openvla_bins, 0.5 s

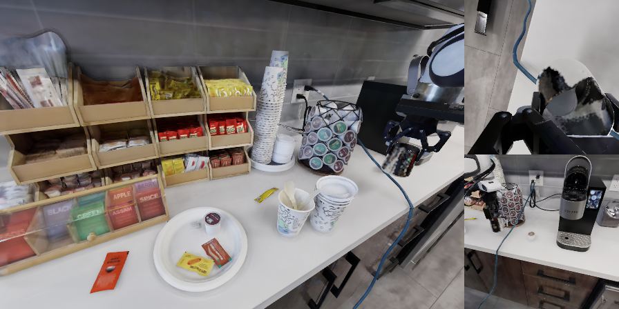R 542 3 592, -3 88 47, -69 -36 63, 69. Camera 434, 3 -87 -48

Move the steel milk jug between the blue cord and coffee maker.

172 120 145 128 128 128 82
